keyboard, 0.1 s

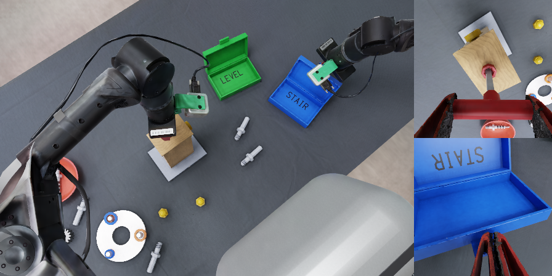R 326 790 434, -17 96 20, -63 -27 73, 0. L -90 631 215, 1 100 -2, 10 -2 -99, 64. Camera 919, 0 96 28, 100 0 0

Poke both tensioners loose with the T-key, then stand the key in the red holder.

L> r1 x12
